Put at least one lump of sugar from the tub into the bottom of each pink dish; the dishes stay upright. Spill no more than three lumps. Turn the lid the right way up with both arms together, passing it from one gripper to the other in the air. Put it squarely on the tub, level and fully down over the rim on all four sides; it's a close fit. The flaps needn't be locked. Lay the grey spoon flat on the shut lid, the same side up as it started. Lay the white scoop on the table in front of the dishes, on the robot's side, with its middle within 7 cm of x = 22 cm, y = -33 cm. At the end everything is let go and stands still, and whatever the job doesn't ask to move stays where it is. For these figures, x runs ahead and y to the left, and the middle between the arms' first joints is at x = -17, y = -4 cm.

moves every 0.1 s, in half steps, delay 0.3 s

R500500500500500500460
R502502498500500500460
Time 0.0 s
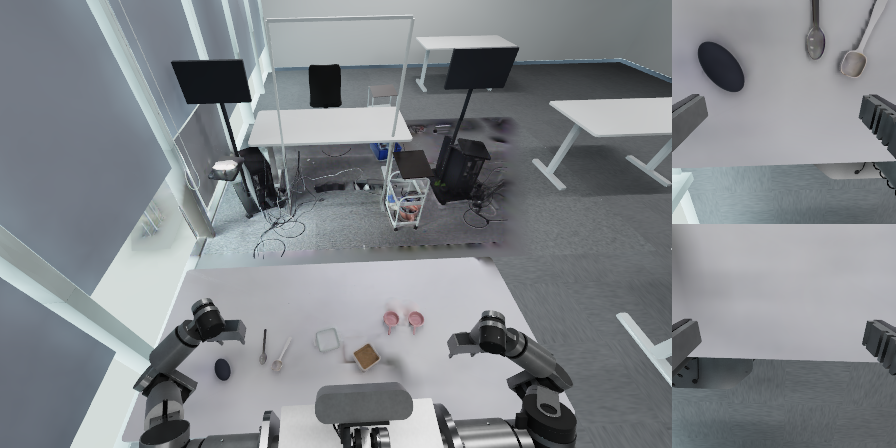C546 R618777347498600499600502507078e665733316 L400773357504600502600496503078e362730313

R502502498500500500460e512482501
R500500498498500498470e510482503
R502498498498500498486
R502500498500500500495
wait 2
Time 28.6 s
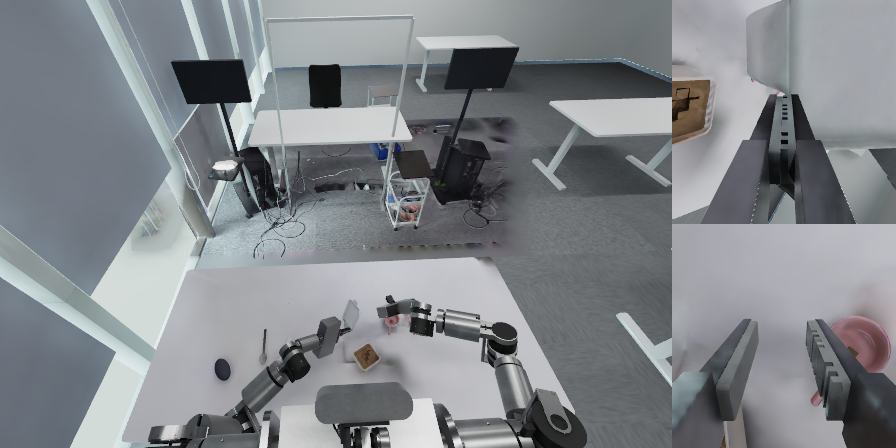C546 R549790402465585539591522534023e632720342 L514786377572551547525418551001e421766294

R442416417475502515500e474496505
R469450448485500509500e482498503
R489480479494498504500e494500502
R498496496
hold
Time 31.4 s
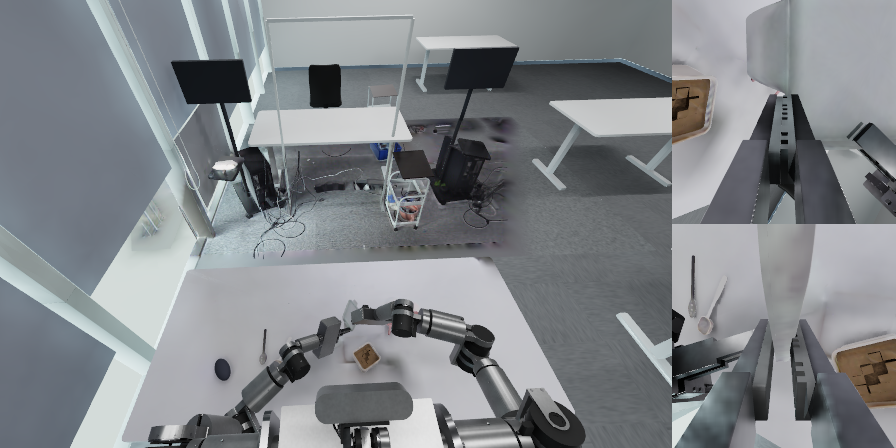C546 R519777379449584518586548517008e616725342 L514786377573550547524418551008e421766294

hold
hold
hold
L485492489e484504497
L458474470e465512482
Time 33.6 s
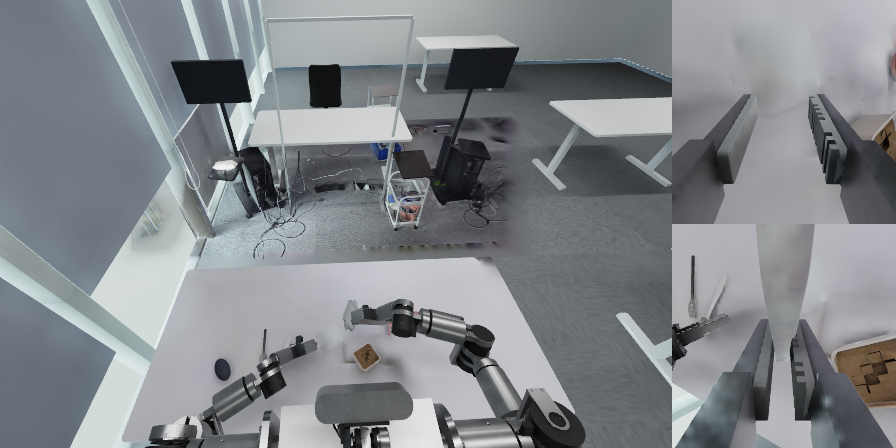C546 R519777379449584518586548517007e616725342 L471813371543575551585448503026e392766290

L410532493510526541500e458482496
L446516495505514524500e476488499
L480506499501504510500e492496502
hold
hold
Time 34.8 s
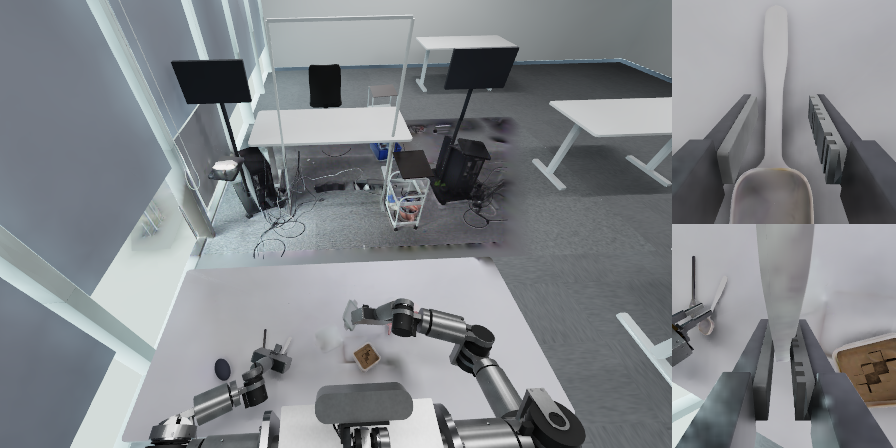C546 R519777379448584517586550515007e616726341 L439827368517583553595500469026e376761289

R493522476436552529494e512550471
R495524476426558530494e512556465
R499526478416562534494e512558459
R503528480408566535494e514562453
R509530484402568533494e513562447
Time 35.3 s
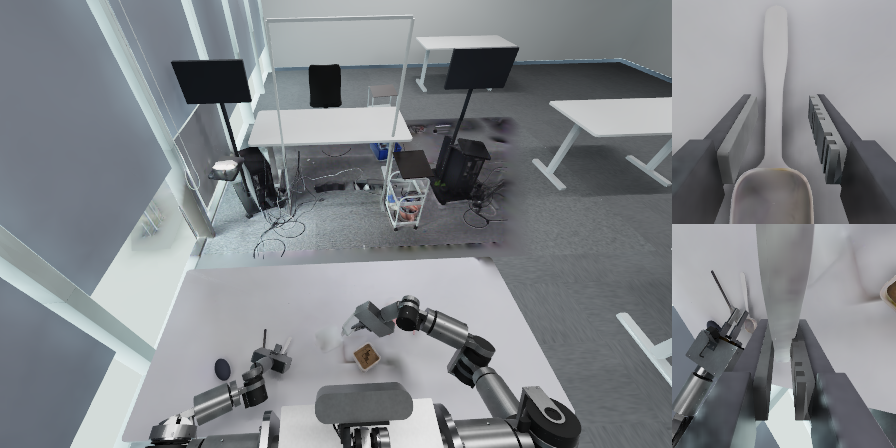C546 R518782375435576502567560457007e618736336 L439827368517583553595500469026e376761289

R517532489398568533494e511560440
R524536493396566533494e513558437
R532542498396564533494e511552435
R540546498400560533494e512548433
R546550498404556533494e512542433
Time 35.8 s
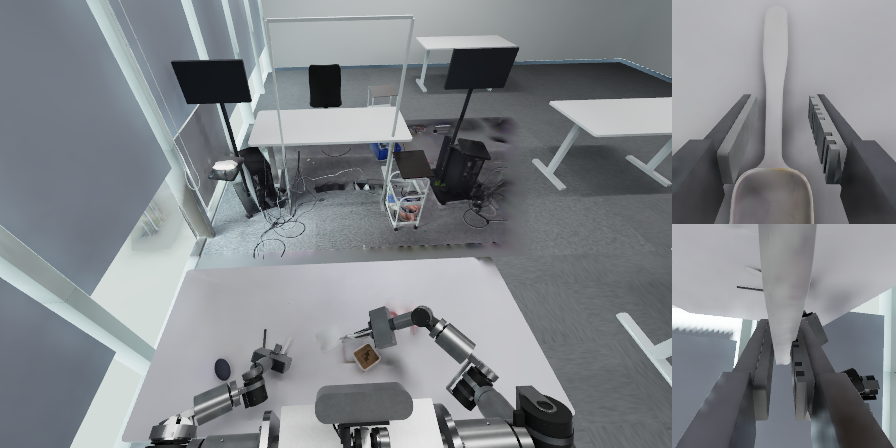C546 R521790372412548495505499400007e621752322 L439827368517583553595500469026e376761289

R550554499410552531494e509536434
R550554499420546528494e507530440
R548550497433540525494e507524446
R542542494445532521494e506518454
R532532494459524516494e504512466
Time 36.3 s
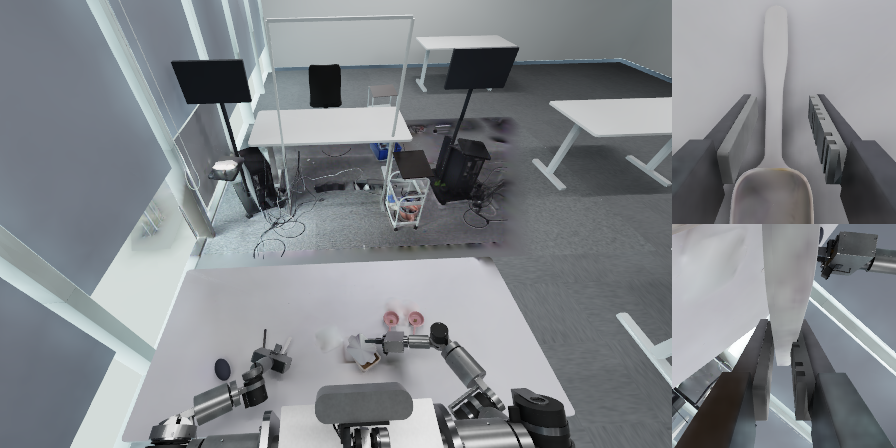C546 R533803371404523514473419447008e624763305 L439827368517583553595500469026e376761289

R518518497478514509494e503506480
R508508498492506504493e502502494
hold
hold
hold
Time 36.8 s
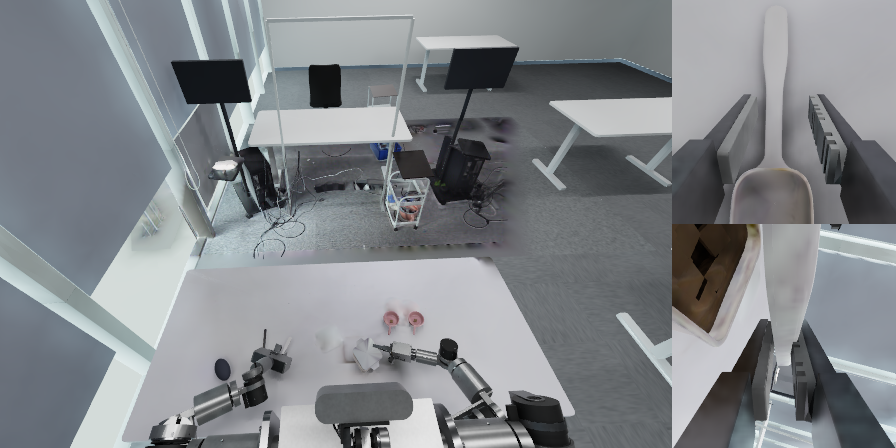C546 R540812370405517528479403487008e625767296 L439827368517583553595500469026e376761289

hold
R498512504e491498510
R492532502500496498493e475496525
R486530495e471494527
R490512495e485498511
R498504498
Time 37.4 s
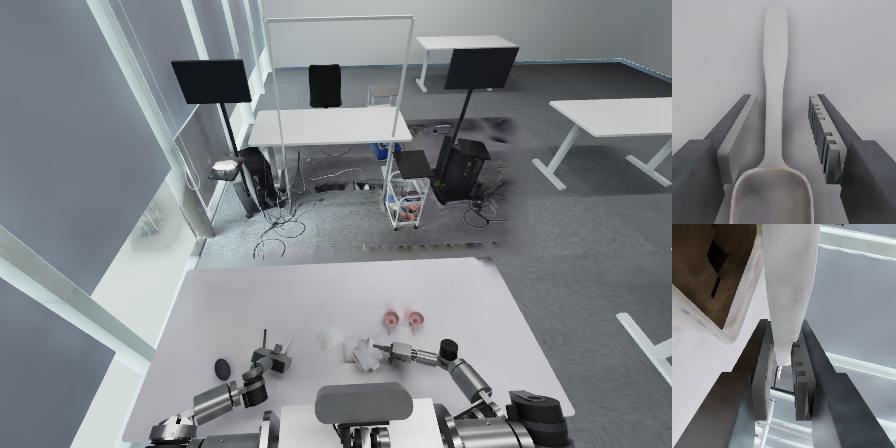C546 R541815370406517528479403488008e625767297 L439827368517583553595500469026e376761289

hold
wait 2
R502502502e500498506
R506504504e499496510
R508502506e499496510
R504500504e500498506
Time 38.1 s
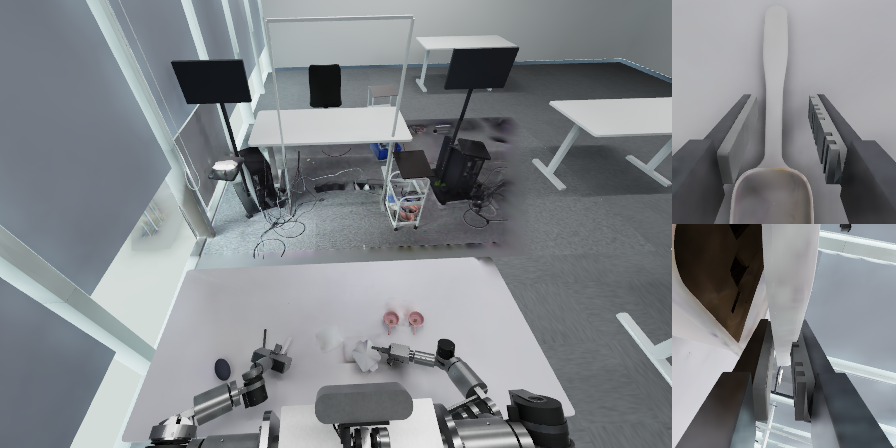C546 R540817370405517527479403488007e621766300 L439827368517583553595500469026e376761289

hold
hold
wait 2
R500500500500498500514
R500500500500498500507
hold
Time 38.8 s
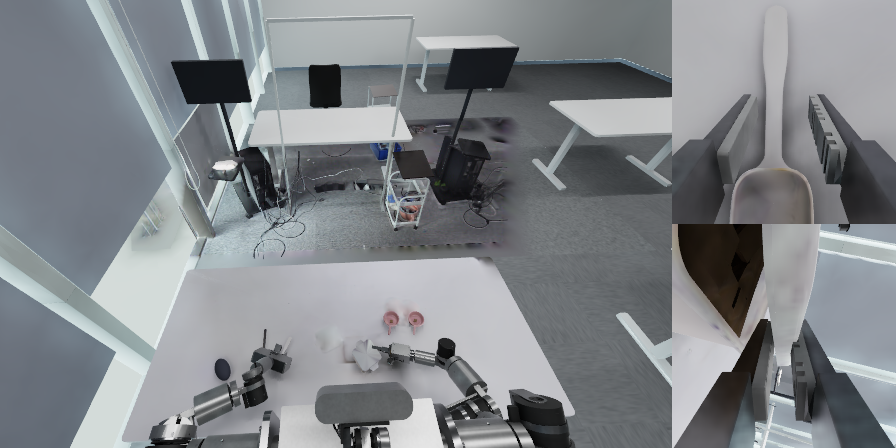C546 R540817370405517527479403488008e621766301 L439827368517583553595500469026e376761289

hold
hold
hold
R523500513e509494513
R566496539e524480541
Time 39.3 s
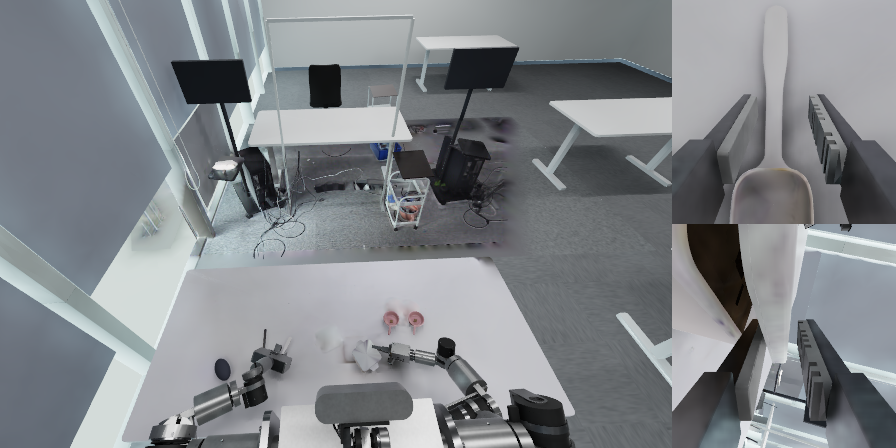C546 R540818371405517526479403488015e622765303 L439827368517583553595500469026e376761289

R572490546e528476546
R535490524e517488519
R506496504e510498499
hold
hold
hold
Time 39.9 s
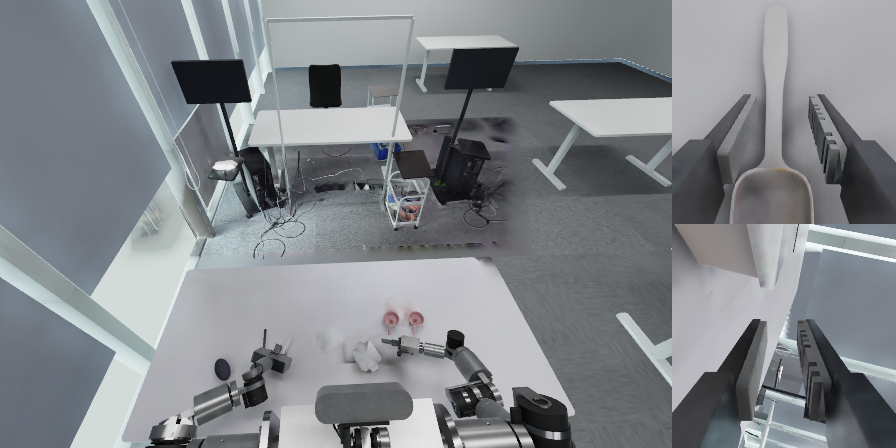C546 R551816377405518526479403487015e624762310 L439827368517583553595500469026e376761289

Re503504490 L496512500e500504492
Re503504490 L492532500e505508482
L490536497e505510480
L496520498e503504488
L500504500
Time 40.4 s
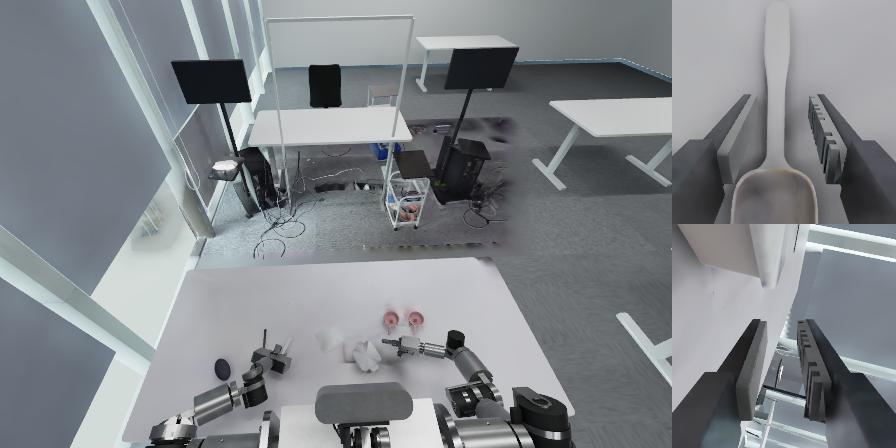C546 R552817377405518526478403487015e624762310 L439829368517583553595500469026e376761288

hold
hold
hold
Re501504490 L500500500500500498474
Re501504490 L500500500500500498474
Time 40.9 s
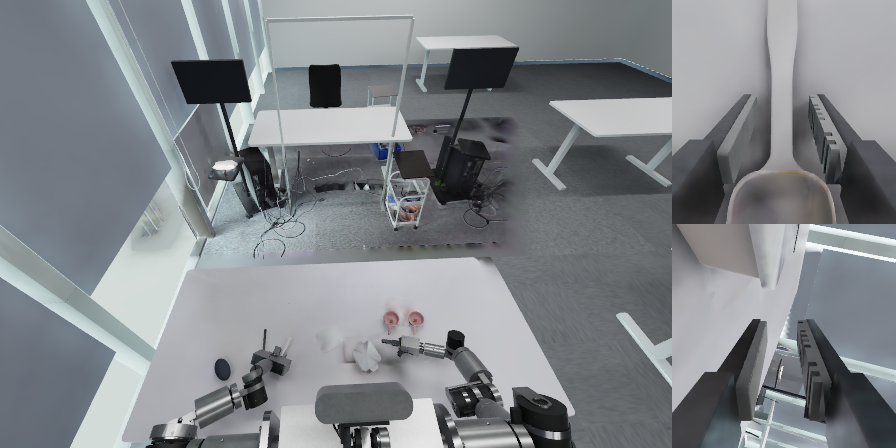C546 R551817377405518526478403487015e624762310 L438833368517583553595500469026e377762286

L500500498500500500491
L500500498500500500491
L500502500500500500491
hold
hold
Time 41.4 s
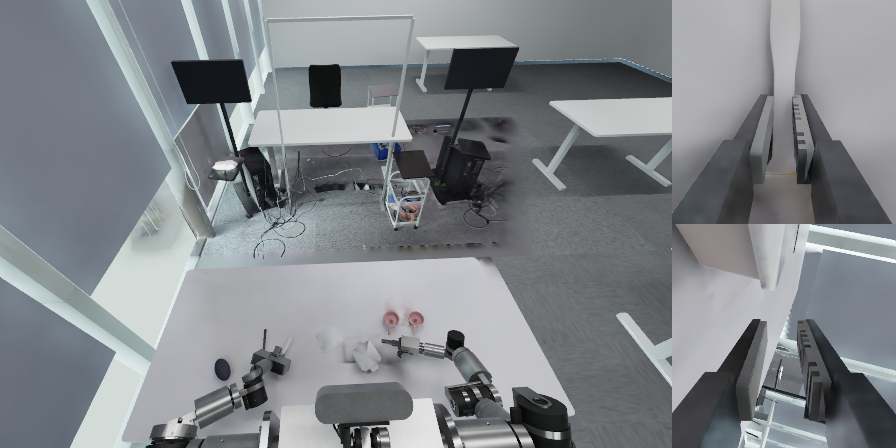C546 R551817377405518526478403487015e624762309 L438833368518583553595500469010e377762286

hold
hold
L500450500
L500402500
L498436502e498500498
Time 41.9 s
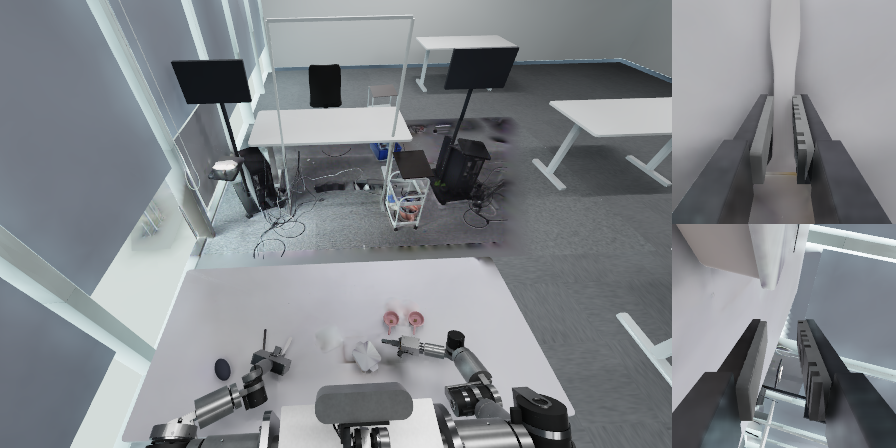C546 R551817377405518526478403487015e624762309 L438833368518583553595500469010e377762286

L498486500e509510486
L502502496
hold
hold
hold
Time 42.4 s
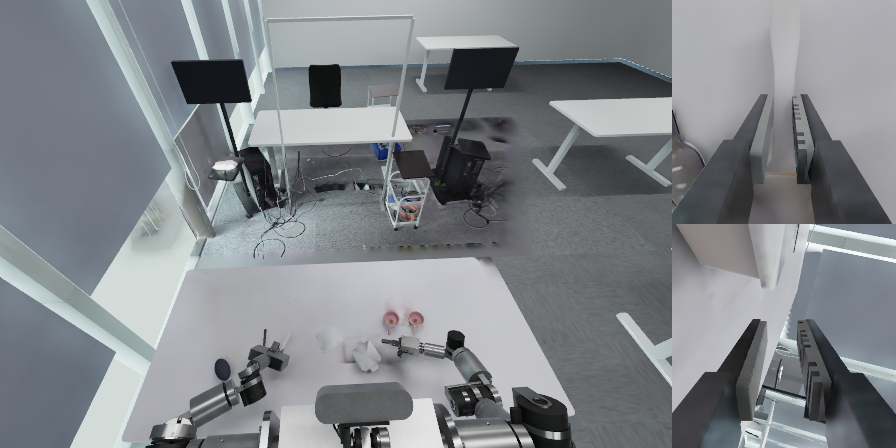C546 R551817377405518526478403487015e623762309 L438820369518583553595500469010e377762287

Re501504490 L512502501500502500491e508502502
Re501504490 L548504501496510498491e529508516
L598502499490520495491e558512535
L646494496488530491491e585512551
L683476491488540491491e607504562
L705454483489550489491e622492570
L714432469493556490491e626476571
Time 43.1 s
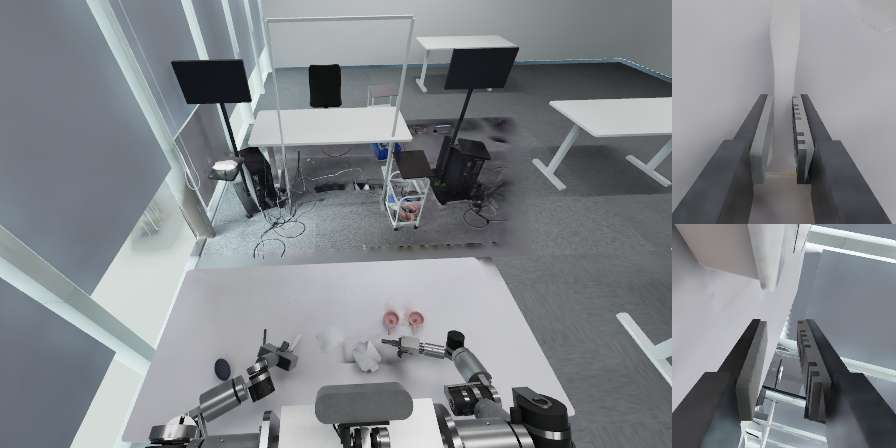C546 R551817377405518526478403487015e623763309 L453821368525585547591496458010e385763292

L709416457497556490491e627464565
L687408450499554490491e617454554
L655410448500550492491e600452543
L615426454502538494491e577456530
L568452469502522496491e543472516
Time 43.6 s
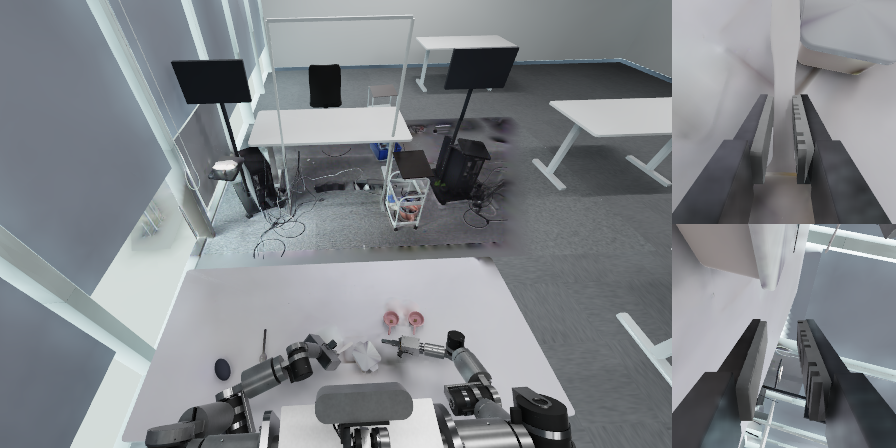C546 R551817377405518526478403487015e623763309 L506806360549584522560486421010e415759308

L523482489502510498491e516490507
L504496498
hold
hold
hold
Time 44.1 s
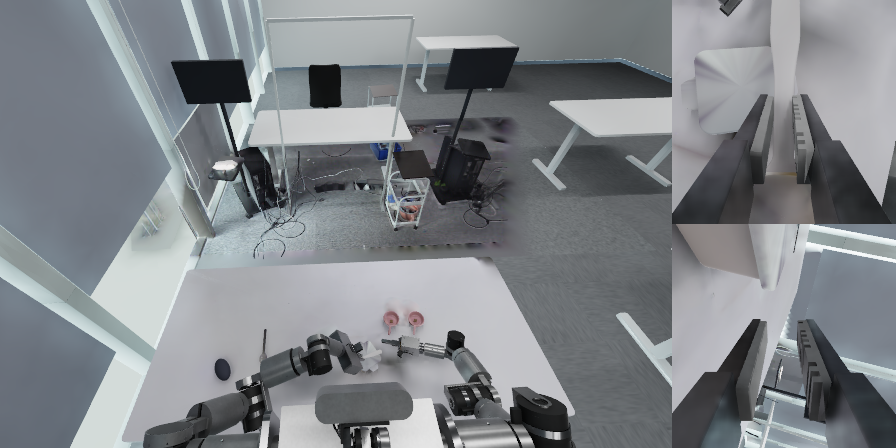C546 R551817377405518526478403487015e623762309 L526793351556582511538485409010e430751314

R494490500506496498500e500502496
R478466497522482493500e496496508
R458440490543462486500e493484528
R445422479561442479500e488472545
R442414465573430476500e483462555
R448420453579422474500e483456557
R463436444580418470500e481452557
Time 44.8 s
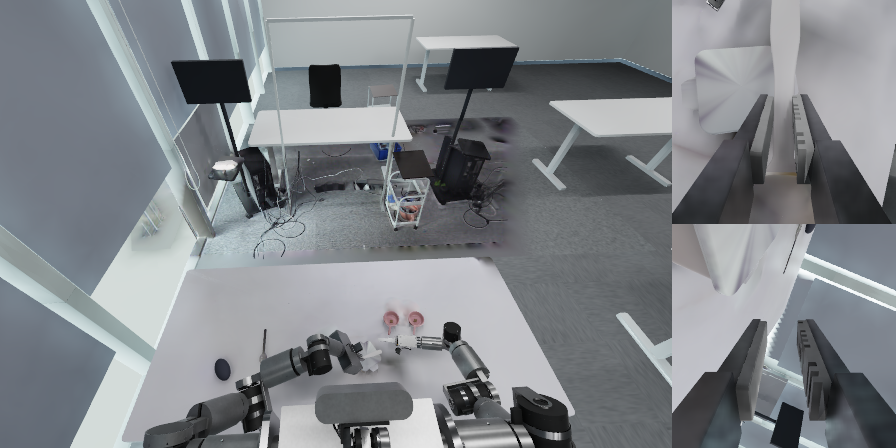C546 R547810376403519515477408468015e622761311 L526793351556582511538485409010e430751314

R481452445576418468500e479450553
R499468452568424469500e478452547
R510478466555436473500e482458537
R513486479541450478500e487466527
R511492489525470487500e491480516
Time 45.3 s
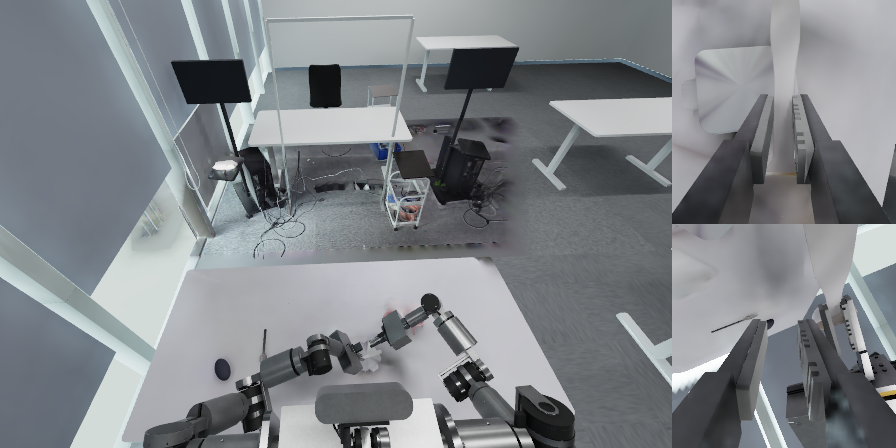C546 R535790362422554468513464407015e617749326 L526793351556582511538485409010e430751314

R504498496508490496500e498494504
hold
hold
hold
hold
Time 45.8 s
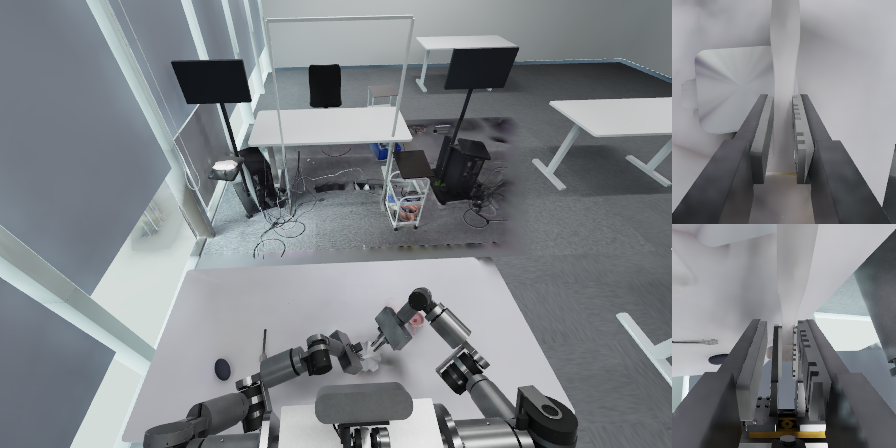C546 R537787358441572464539486409015e614743332 L526793351556582511538485409010e430751314

R500500500500500500514
R500500500500500500514
hold
hold
hold
hold
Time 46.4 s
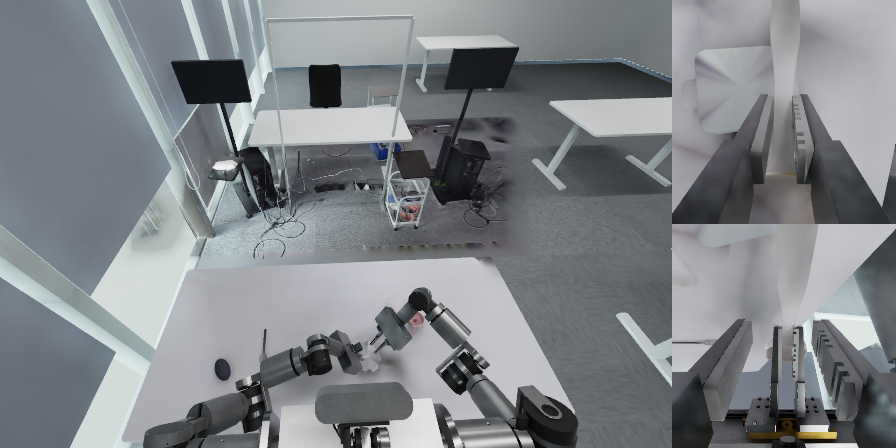C546 R537787358441572463539486409029e614743331 L526793351556582511538485409010e430751314

R500516494e502508492
R501548484e505524478
R501554480500502500500e507528476
R503528490e507516486
R502506498
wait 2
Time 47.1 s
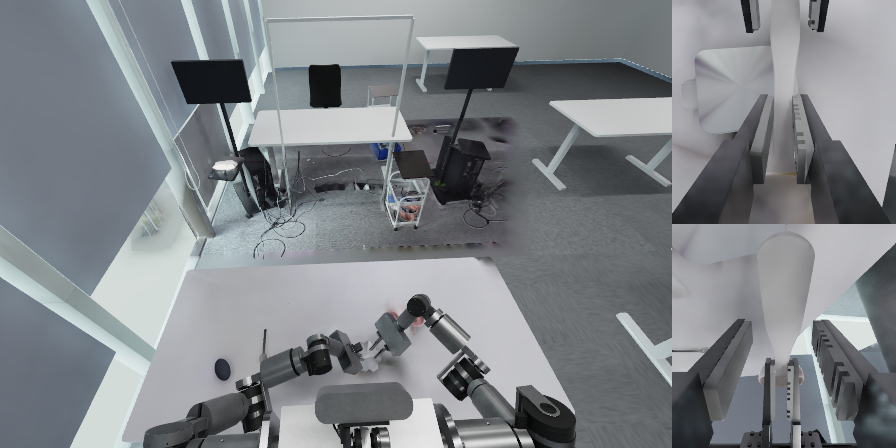C546 R537794355441572464539486409029e615746329 L526793351556582511538485409010e430751314

hold
R500500500500500500472
R500500500500500500472
R500500500500500500487
R500500500500500500487
R500500500500500500487
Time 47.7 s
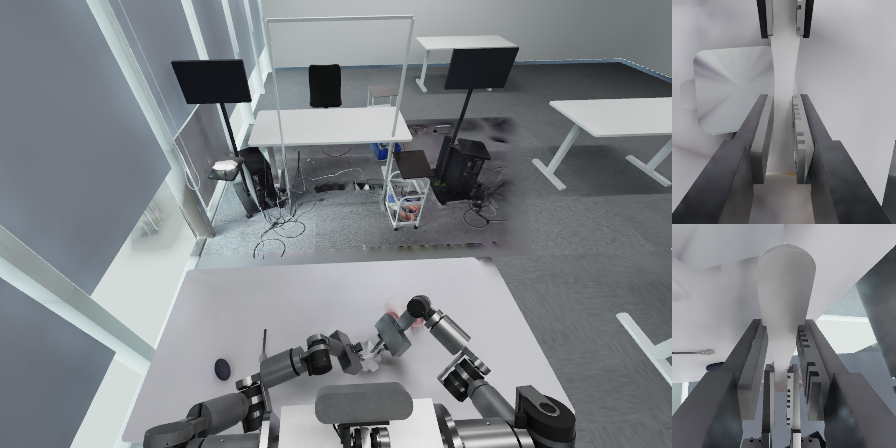C546 R537795355441572464538486409014e615747328 L526793351556582510538485409010e430751314

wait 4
L500500500500500500517
L500500500500500500517
L500500500500500500507
hold
hold
hold
L500452500
